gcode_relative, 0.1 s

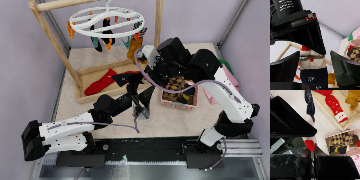R 200 -29 379, 34 59 -73, 87 -49 1, 3. L 194 -15 386, 40 -86 31, -25 -43 -86, 83. Camera -158 16 955, 48 4 -88, 0 -100 -4

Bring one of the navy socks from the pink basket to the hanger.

T1 G91 G1 X-0.5 Y1.0 Z0.8 A0.3 B0.1 C0.4 S0.0
T2 G91 G1 X1.1 Y-0.3 Z-0.4 A0.0 B0.0 C0.0 S83.1
